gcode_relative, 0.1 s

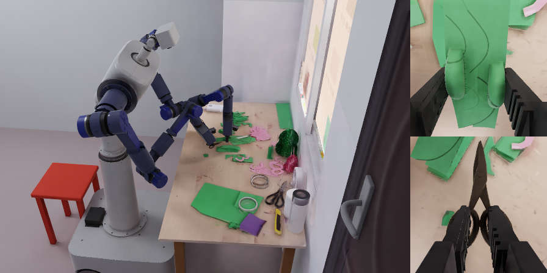R 364 76 112, 39 25 -89, 54 -84 0, 12. L 440 146 103, 1 1 -100, 8 -100 -1, 34. Camera 504 -1559 1275, -9 82 -56, 99 10 0

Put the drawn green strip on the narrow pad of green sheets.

T1 G91 G1 X1.3 Y1.1 Z-1.3 A0.0 B0.0 C0.0 S9.3
T2 G91 G1 X6.0 Y-6.8 Z1.6 A-0.3 B-0.1 C0.0 S29.1
